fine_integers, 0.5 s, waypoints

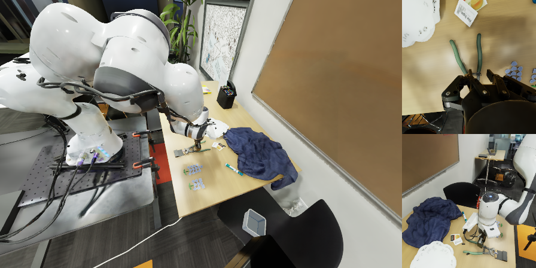R 486 -32 49, 1 2 -100, -21 -98 -2, 49. Camera 250 -507 754, 33 61 -73, 92 -37 10
48639,-3236,4937,-31025,3287,-179,4945

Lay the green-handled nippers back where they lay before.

48992,-3926,4689,-31185,3686,65,3579
